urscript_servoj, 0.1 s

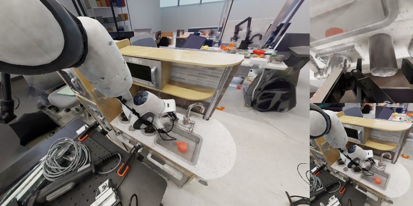R joints -4 67 -3 -101 17 205 -3, 692 -134 51, 55 -20 -81, 33 94 0, 65. Camera 291 -296 574, 58 44 -68, 55 -83 -7
servoj([-0.0716, 1.1692, -0.0474, -1.7695, 0.2990, 3.5827, -0.0502])
rq_move(64)

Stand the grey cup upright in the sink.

servoj([-0.0630, 1.1827, -0.0551, -1.7435, 0.3063, 3.5567, -0.0497])
rq_move(180)
